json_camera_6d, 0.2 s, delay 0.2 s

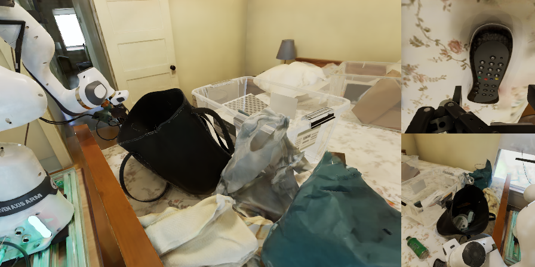R -340 -16 1034, 38 70 61, -75 -15 65, 79. Camera 544, -5 -87 -49
{"arm": {"position": [-0.340, -0.016, 1.034], "rotation": [-0.544, 0.699, -0.465, -0.748, -0.152, 0.646], "gripper": 0.079}}

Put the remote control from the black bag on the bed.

{"arm": {"position": [-0.363, -0.079, 0.970], "rotation": [-0.559, 0.675, -0.482, -0.746, -0.156, 0.647], "gripper": 0.078}}
